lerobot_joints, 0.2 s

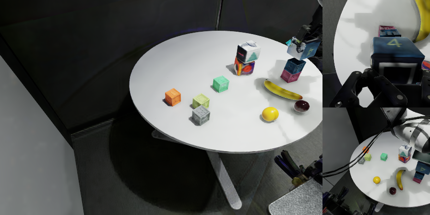R joints -37 41 8 -103 -2 155 -23, 616 -335 189, 21 -3 -98, 11 99 -1, 68. Camera 152 533 657, 65 -24 -72, -42 -90 -9
{"j1.pos": -37.0, "j2.pos": 41.1, "j3.pos": 7.9, "j4.pos": -103.1, "j5.pos": -1.7, "j6.pos": 154.9, "j7.pos": -23.0, "grip.pos": 77}

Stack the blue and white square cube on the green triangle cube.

{"j1.pos": -37.3, "j2.pos": 39.2, "j3.pos": 8.2, "j4.pos": -104.9, "j5.pos": -1.3, "j6.pos": 154.4, "j7.pos": -22.8, "grip.pos": 31}
